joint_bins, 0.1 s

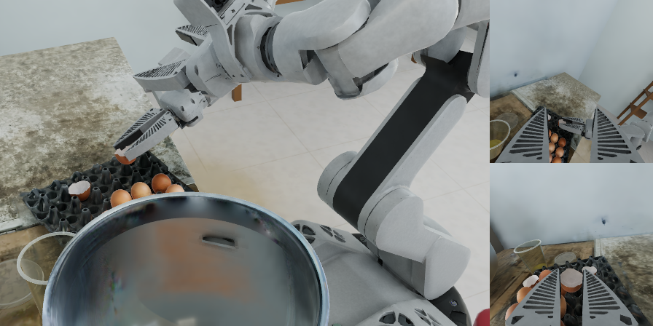R joints -58 -47 -36 -127 55 -4 -46, 566 -132 140, 93 11 -35, 3 -97 -22, 40. L joints -63 66 118 -90 -93 25 -56, 569 78 425, 14 -91 -39, -88 -30 38, 83. Base. Camera 887 755 805, -44 -66 -61, -83 55 0

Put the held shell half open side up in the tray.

129 122 127 130 122 124 128 79 128 128 128 128 128 128 128 181 128 128 128
